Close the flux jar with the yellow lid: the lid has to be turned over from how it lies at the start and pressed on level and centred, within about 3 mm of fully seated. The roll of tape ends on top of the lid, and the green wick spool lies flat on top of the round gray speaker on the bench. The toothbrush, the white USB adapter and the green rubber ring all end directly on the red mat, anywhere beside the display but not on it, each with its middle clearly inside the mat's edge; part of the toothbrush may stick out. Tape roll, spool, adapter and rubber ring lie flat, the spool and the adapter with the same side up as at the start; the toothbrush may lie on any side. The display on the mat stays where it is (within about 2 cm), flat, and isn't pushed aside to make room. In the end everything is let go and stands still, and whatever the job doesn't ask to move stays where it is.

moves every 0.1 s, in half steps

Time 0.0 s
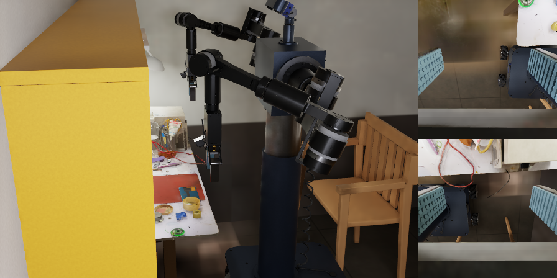C520 R483658804500600498489502599086 L506658589500600499488501599086

R484526478504496502500
R464572429507488507500
R467584414505486507500
R489544451502490502500
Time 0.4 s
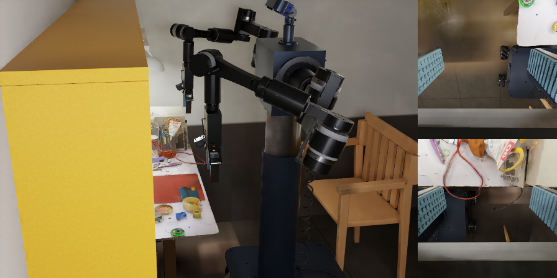C520 R477670793496600502483498599086 L506659589500600499488501599086

R502508486
R502498496
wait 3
R491508493
R471532475500492502500
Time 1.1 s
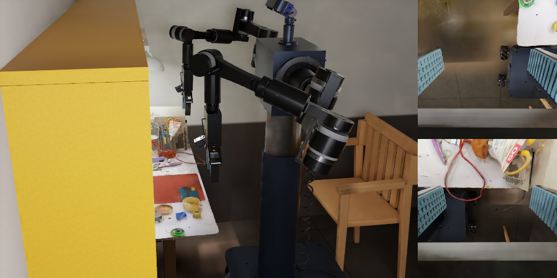C520 R475672791496600502481498598086 L506659589500600499488501599086

R448564446501484506500
R437594418499480508500
R441614397497474508500
R455620382495472506500
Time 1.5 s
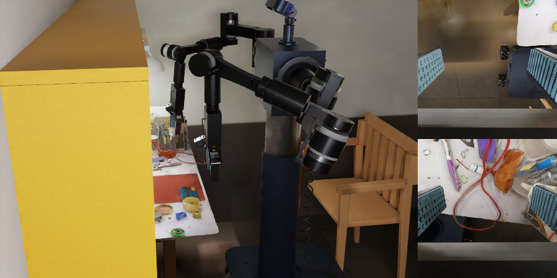C520 R463692774490599499467497594086 L506659589500600499488501599086

R473614378493474505500
R492594394494478503500
R502558432496484502500
R501522472498494502500
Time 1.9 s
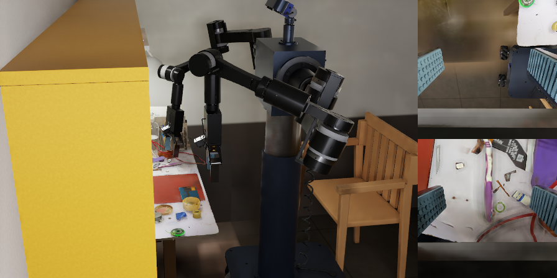C520 R461708756488599494454500589086 L506659589500600499488501599086

R501504492
hold
hold
hold
R494510497500500500460
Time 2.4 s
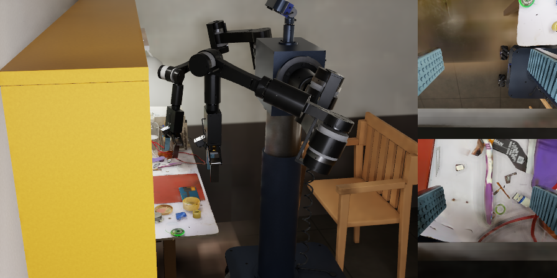C520 R460708755487599494454500589082 L506659589500600499488501599086

R489520495500500500460
R487524494500500500460
R489524493500500500473
R491524493500500500492
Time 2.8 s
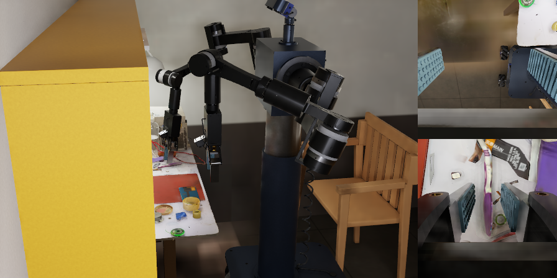C520 R457713754487599494455499589029 L506659589500600499488501599086

R491524495
R494520497
R498518498
R500512498
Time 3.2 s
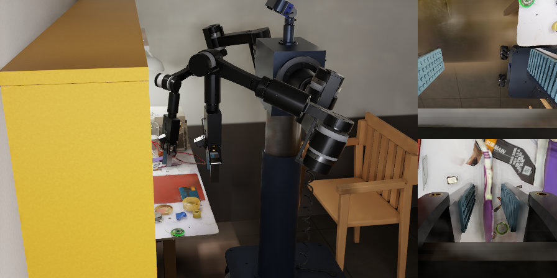C520 R456717754487599494455499589029 L506659589500600499488501599086

R500508498
R500504500500500498479
R500500500500500498479
R500500498500500500486
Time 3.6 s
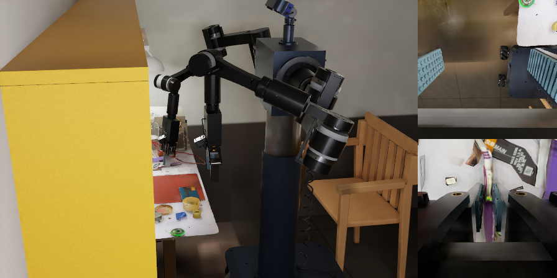C520 R456718754487599494455500589010 L506659589500600499488501599086

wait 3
R500494500
R502488502
R504484502
R502480502
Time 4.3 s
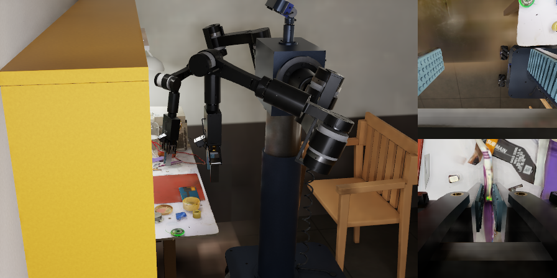C520 R457715754488599494454500589010 L506659589500600499488501599086

R502476500
R502476500
R502476500
R502476502
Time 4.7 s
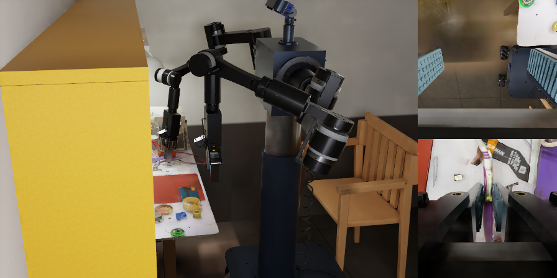C520 R457710754488599494454500589010 L506659589500600499488501599086

R504476502
R504478502
R502478500
R502476500
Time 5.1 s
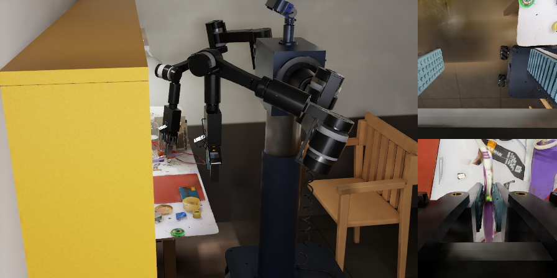C520 R458706754488599494454500589010 L506659589500600499488501599086

R502476500
R502476502
R502486502
hold
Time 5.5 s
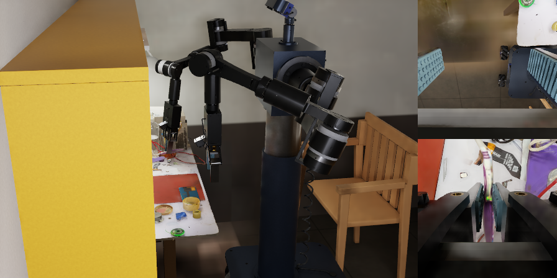C520 R458702754488599494454500589010 L506659589500600499488501599086

hold
hold
R501504490
R506516462
R514528429500496500500
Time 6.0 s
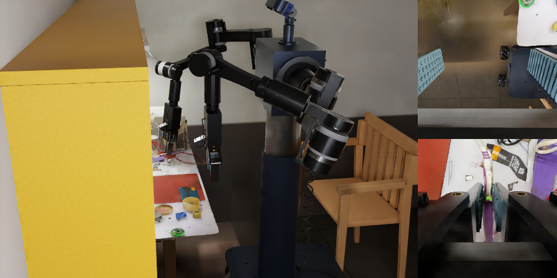C520 R459704750487599494454499589010 L506659589500600499488501599086

R524538398502492500500
R535542381502492500500
R547540372500490500500
R550532379498490500500
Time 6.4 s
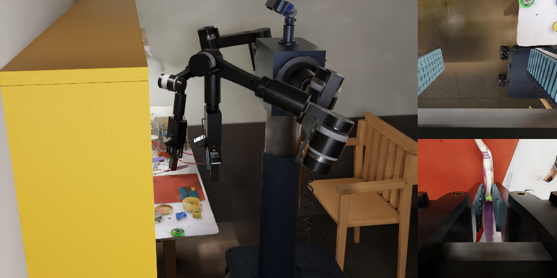C520 R466712726488599494450499587010 L506659589500600499488501599086

R547524401498494500500
R533514439
R515506476
R503502494
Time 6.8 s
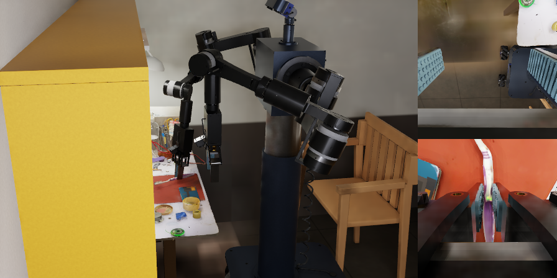C520 R471714715488599493448500585010 L506659589500600499488501599086

hold
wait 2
R500506500
R500512500
R500512500
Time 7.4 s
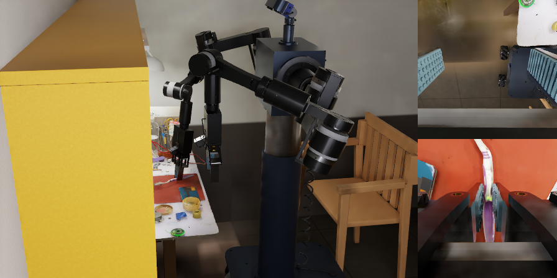C520 R471716715488599493448500586010 L506659589500600499488501599086

R500508500
R500504500
R500504500
R500502500500498500517
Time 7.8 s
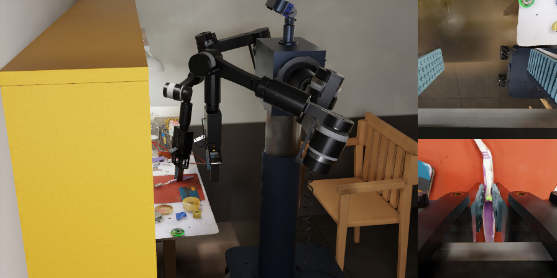C520 R471717715488599493448500586011 L506659589500600499488501599086

R500500500500498500517
R500500498500500500514
R500500500500500500505
hold
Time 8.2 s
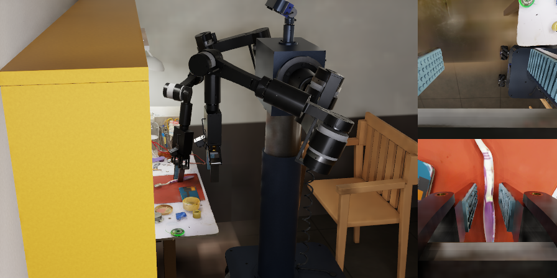C520 R471717715488599493448500585024 L506659589500600499488501599086

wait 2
R500494498
R500490500
R500482500
R500474500
R500472500
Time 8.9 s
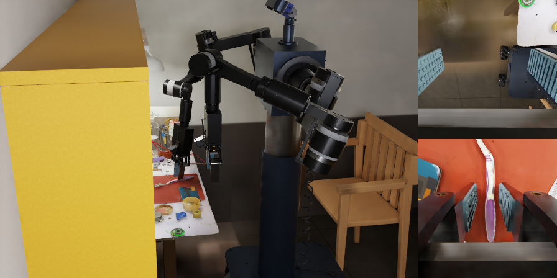C520 R472713715488599493448500585024 L506659589500600499488501599086

R500472500
R498484500
R498494500
hold
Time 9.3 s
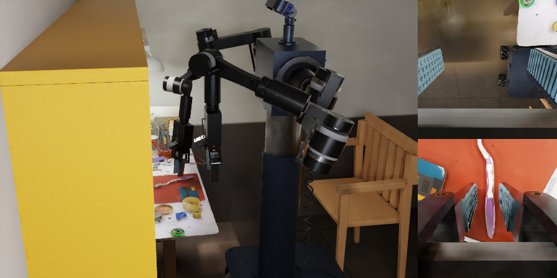C520 R471710715488599493448500585024 L506659589500600499488501599086

hold
R499502508
R490502531502492498500
R481502562504486496500
R478504586507482495500
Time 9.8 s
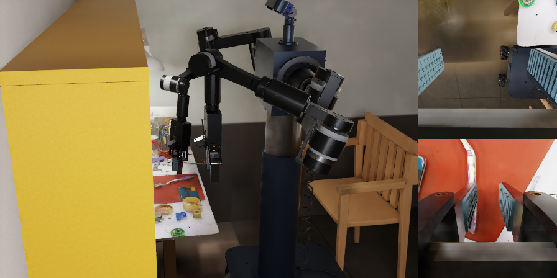C520 R469710723490599494441499581024 L506659589500600499488501599086

R476502604509478495500
R477500616509476495500
R483498619507474493500
R491496616505474492500
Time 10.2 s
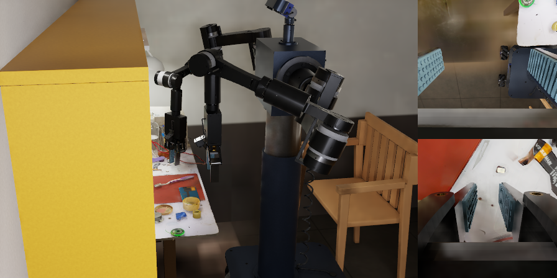C520 R465710747495600498425498567024 L506659589500600499488501599086

R496496606505478492500
R500496591503482494500
R503494567501486494500
R503496541500492496500
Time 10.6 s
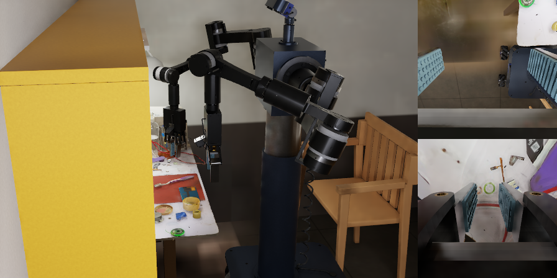C520 R465710764500600500417500556024 L506659589500600499488501599086

R500498514
hold
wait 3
R500510500
R500520500
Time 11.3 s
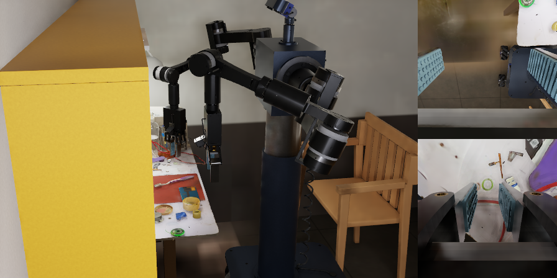C520 R465710764500600500417500556024 L506659589500600499488501599086

R500524500
R502524500
R502524500
R500524500
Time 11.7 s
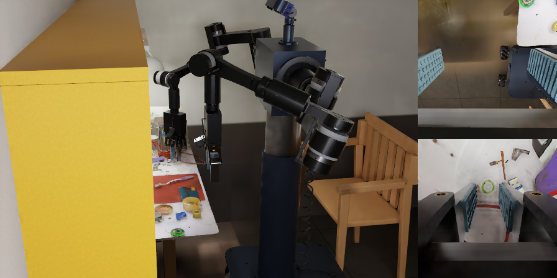C520 R465715764500600500417500556024 L506659589500600499488501599086

R500520500
R500516500
R500512500
R500508500
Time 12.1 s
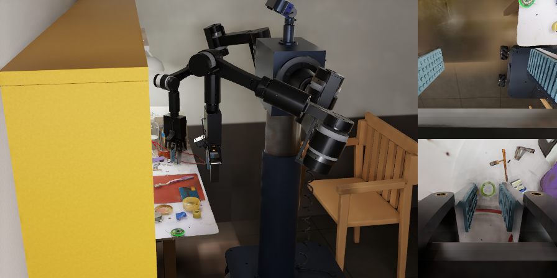C520 R466718764500600500417500556024 L506659589500600499488501599086

R500506500
R500504500
R500504500
R500504502
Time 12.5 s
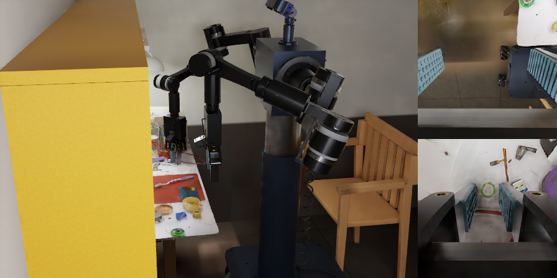C520 R466719764500600500417500556024 L506659589500600499488501599086

R500502500500500500495
R500500500500500500495
R500500500500500500495
R498500500500500500493
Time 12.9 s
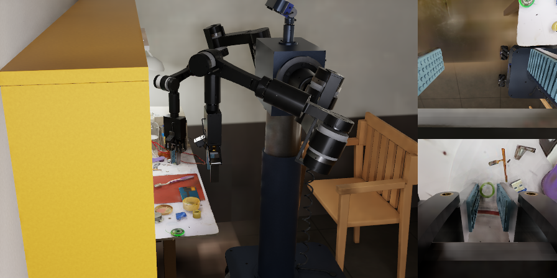C520 R465719765500600500417500556019 L506659589500600499488501599086

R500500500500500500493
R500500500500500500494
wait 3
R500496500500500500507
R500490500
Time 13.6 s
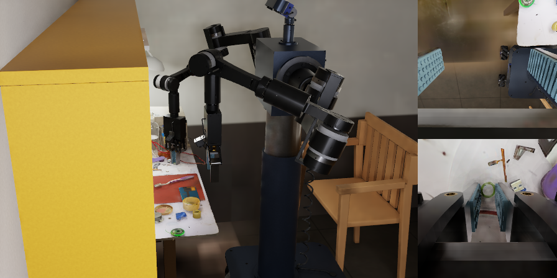C520 R465719765500600500417500556016 L506659589500600499488501599086

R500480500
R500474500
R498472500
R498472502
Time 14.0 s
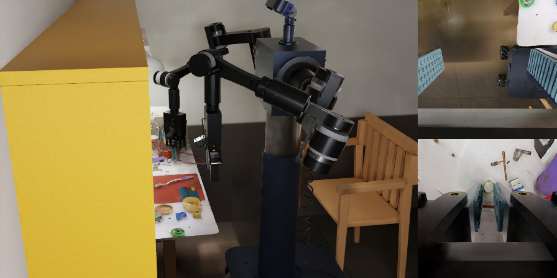C520 R466714764500600500417500555012 L506659589500600499488501599086

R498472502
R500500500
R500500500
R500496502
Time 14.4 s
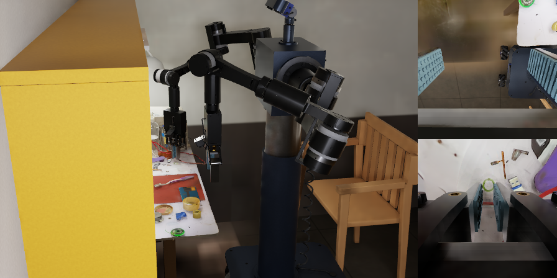C520 R466712764500600500417500555012 L506659589500600499488501599086

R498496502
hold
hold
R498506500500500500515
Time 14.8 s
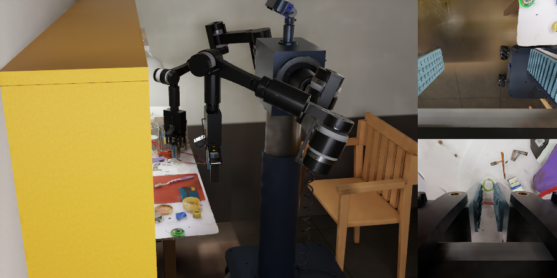C520 R466712764500600500417500555013 L506659589500600499488501599086

R498512500500500500515
R500514500500500500512
R500510500
R500510500
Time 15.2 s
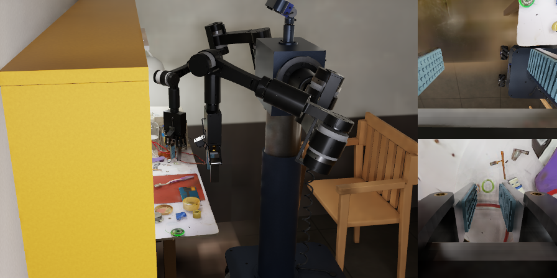C520 R466714764500600500417500555025 L506659589500600499488501599086

R498510500
R498510502
R500508502
R500508500
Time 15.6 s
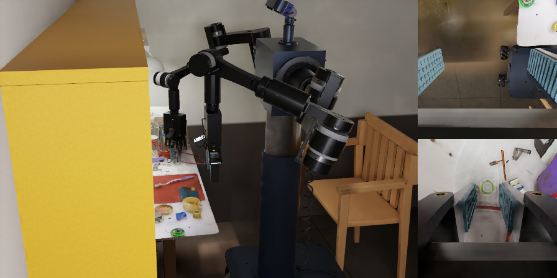C520 R465716764500600500417500556025 L506659589500600499488501599086

R500506500
R500506500
R498506500
R498506500
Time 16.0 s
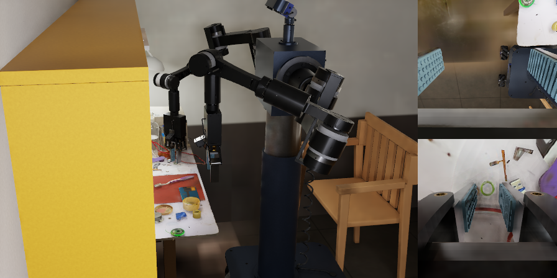C520 R465717764500600500417500556025 L506659589500600499488501599086

R500504500
R500504500
R500504502
R500504502
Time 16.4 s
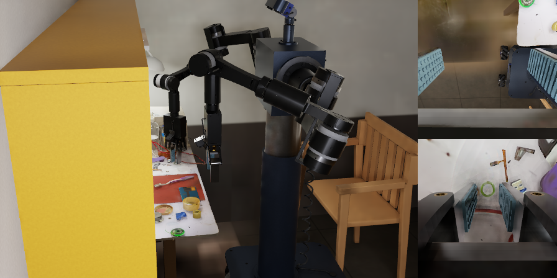C520 R466718764500600500417500556025 L506659589500600499488501599086

R500506500
R500504500
R500504500
R498504500
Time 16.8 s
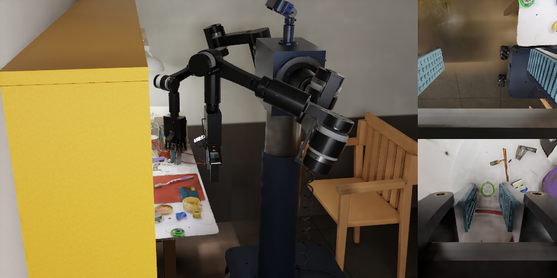C520 R466719764500600500417500556025 L506659589500600499488501599086

R498504500
R500504500
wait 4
R498502500500500500495
R500500500500500500495
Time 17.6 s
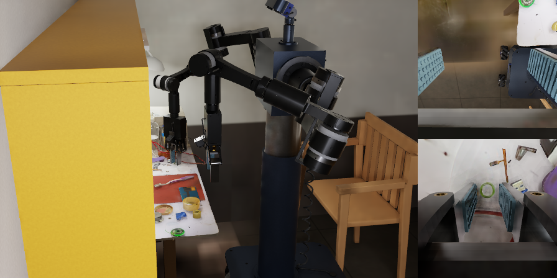C520 R465719764500600500417500556023 L506659589500600499488501599086

R500500500500500500495
R500500500500500500493
R500496502500500500493
R500498502500500500493
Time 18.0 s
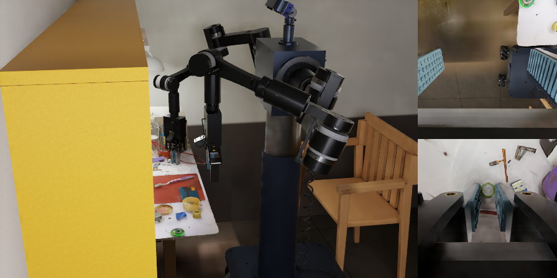C520 R465719764500600500417500556016 L506659589500600499488501599086

hold
hold
hold
R500500500500500500507
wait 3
R500492500
R500486500
R500478500
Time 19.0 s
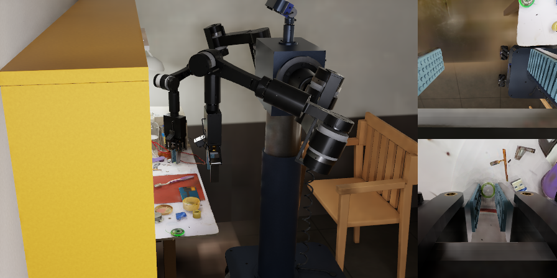C520 R466717764500600500417500556016 L506659589500600499488501599086

R500474500
R498472500
R500472500
R500472500
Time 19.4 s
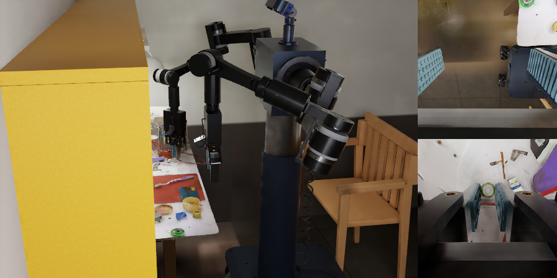C520 R466712764500600500417500555016 L506659589500600499488501599086

R500472500
R498484500
R498496500
hold
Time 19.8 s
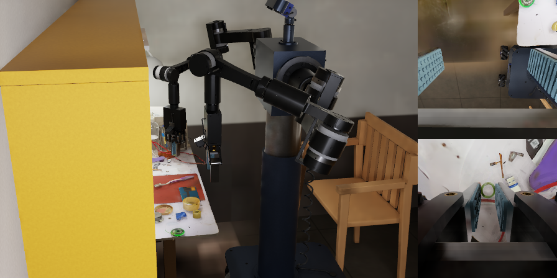C520 R466709764500600500417500555016 L506659589500600499488501599086

hold
R499502492500496500500
R496508465500490500500
R494516431502482500500
R497520399500474500500
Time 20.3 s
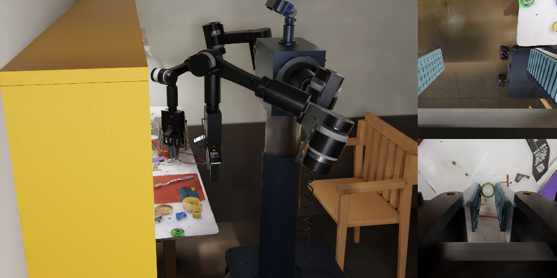C520 R464711755500600500412500548016 L506659589500600499488501599086

R505522380500468500500
R514522375500468500500
R521520382500472500500
R523514404500478500500
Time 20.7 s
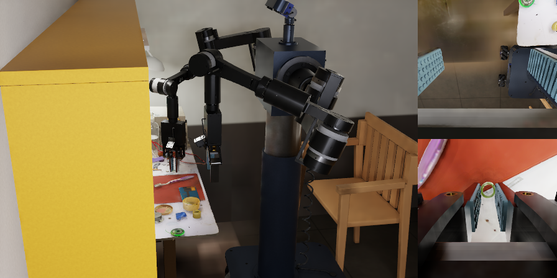C520 R467715731500600500404500528016 L506659589500600499488501599086

R519508438498486500500
R509502475500494500500
hold
hold
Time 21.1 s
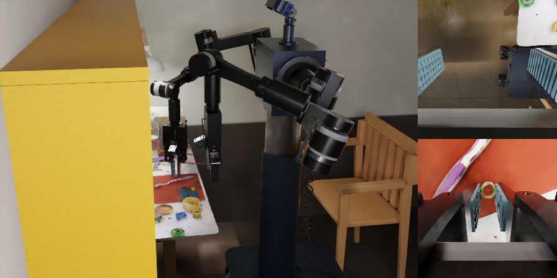C520 R469715725500600500403500524016 L506659589500600499488501599086

hold
hold
R500506500
R500512500
R500510500
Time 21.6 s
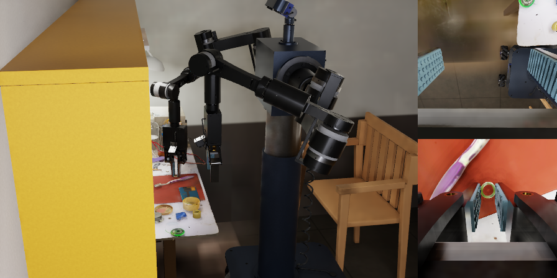C520 R468717726500600500403500524016 L506659589500600499488501599086

R500506500
R500506500
R500506500
hold
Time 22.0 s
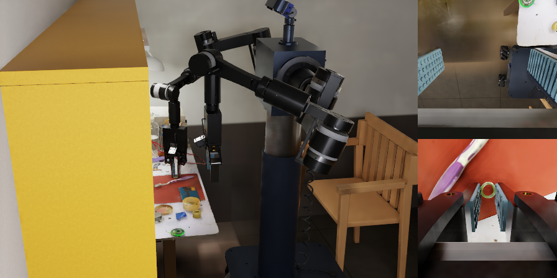C520 R468718726500600500403500524016 L506659589500600499488501599086

R500502500500500500514
R500500500500500500512
R500500500500500500509
hold
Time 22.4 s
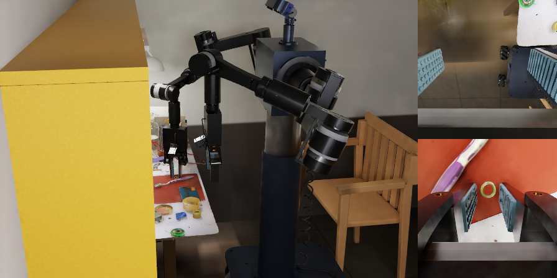C520 R468718726500600500403500524025 L506659589500600499488501599086

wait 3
R500494500
R500490500
R500480500
R500474500
R500484500
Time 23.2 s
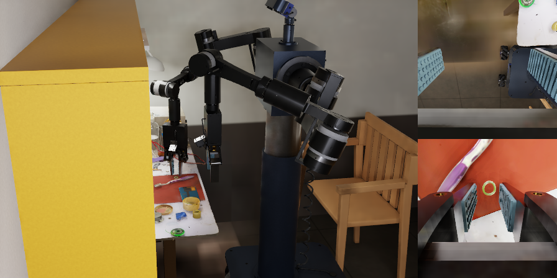C520 R469714725500600500403500523026 L506659589500600499488501599086

R500496500
hold
hold
R495498509500498500500
R484496534500492500500
